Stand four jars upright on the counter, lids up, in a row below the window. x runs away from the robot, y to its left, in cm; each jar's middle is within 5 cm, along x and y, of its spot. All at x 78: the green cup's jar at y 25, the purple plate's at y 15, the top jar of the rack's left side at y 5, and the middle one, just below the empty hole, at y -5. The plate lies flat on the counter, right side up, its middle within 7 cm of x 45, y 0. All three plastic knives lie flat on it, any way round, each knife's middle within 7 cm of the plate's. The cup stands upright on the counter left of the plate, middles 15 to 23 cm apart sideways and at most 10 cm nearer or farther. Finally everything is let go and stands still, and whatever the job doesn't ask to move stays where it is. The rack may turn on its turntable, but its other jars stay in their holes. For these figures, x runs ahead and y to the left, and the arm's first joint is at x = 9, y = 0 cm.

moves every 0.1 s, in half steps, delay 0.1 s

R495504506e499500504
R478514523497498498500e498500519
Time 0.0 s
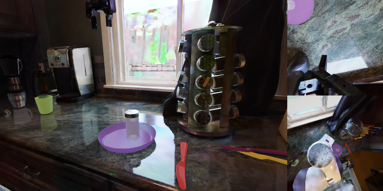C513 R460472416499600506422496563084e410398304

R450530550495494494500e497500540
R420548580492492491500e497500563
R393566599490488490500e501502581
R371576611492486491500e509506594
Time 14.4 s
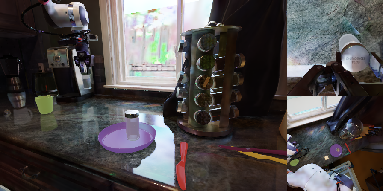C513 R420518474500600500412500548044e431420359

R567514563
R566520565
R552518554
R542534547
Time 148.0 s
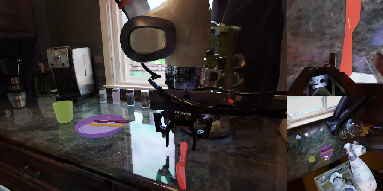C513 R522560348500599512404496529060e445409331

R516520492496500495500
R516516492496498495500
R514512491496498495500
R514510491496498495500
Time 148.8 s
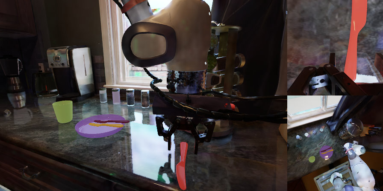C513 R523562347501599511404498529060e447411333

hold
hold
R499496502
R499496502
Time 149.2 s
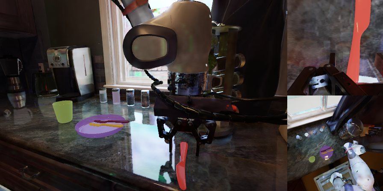C513 R524563347501599510404499529060e448412334

R499496502
R497496500
R497496500
R497498500
R497496500
R497498500
R497500500500500500460
R497502500500500500460
R497502500500500500460
R497502500500500500460
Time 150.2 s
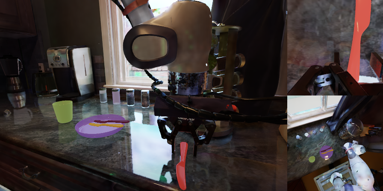C513 R524563347502599510404499529044e448412334

R497502500500500500461
R494504501500500500470
R492504501502500501479
R490506500500500500484
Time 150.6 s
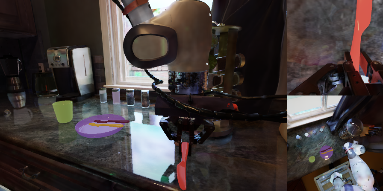C513 R525563347502599510404499529017e448411334

R490506500500500500484
R490506500500500500484
R491506498
R491506498
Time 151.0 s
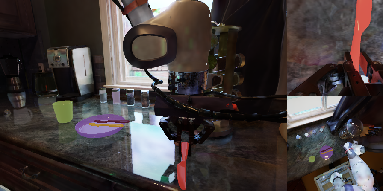C513 R525563347503599510404500529017e447411334

R491506498
R491506498
R490506500
R490506500
R491506498
R491488498
R491468496
R487448490
R489426484
R468424496503488502490
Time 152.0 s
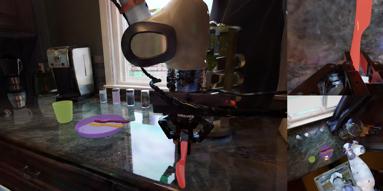C513 R524561346503600509404500529016e446410332

R447428508505478504490
R424446525508468503490
R412462537508462503490
R419474534508466503490
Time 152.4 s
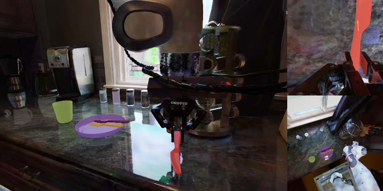C513 R518553348501599510402499519016e439405324

R420480537506462502490
R421482538506458502490
R429482534504460501490
R427480537506460499490
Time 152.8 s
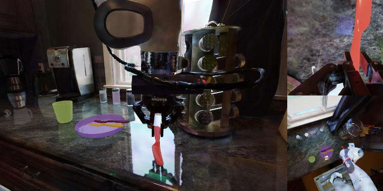C513 R505552354497599512400497502016e434402320

R424480541506458499490
R431480535506460499490
R428480539506460499490
R426482539507458498490
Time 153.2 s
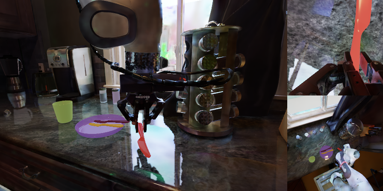C513 R494551361493599513402496483016e430401316

R434482535507460498490
R430482537507460498490
R430482540507458498490
R435482536507460498490
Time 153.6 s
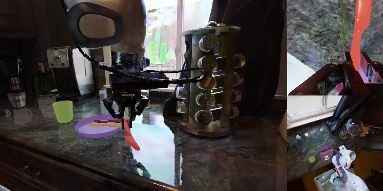C513 R482551367490599513406496465016e426400314

R433484539506460499490
R429484541507458500490
R434484538507462500490
R429484541507460500490
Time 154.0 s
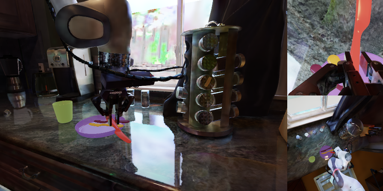C513 R472550373488598513415496447016e424399312

R425484543507458500490
R432484541506462502490
R428484543508462503490
R424484545508460503490
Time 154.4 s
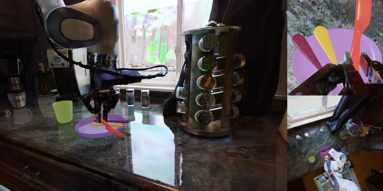C513 R462550378486598512425497434016e422399312

R438484539508468503490
R436484539508466503490
R433484539506464505490
R450486530505472504490
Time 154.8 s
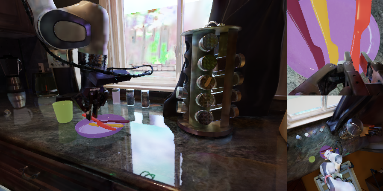C513 R450549384483598511439499421016e421399312

R454490531505472504490
R459496532505472504490
R470496527505476504490
R478510523503484502490
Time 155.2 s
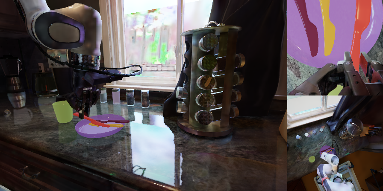C513 R443549388481598510451500413016e420399313

R487520520502492501490
R497524518
R504528518
R510526517
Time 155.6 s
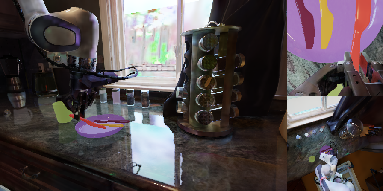C513 R439551388479597510454500411016e420399315

R511526518
R513522520
R513522520
R513522520
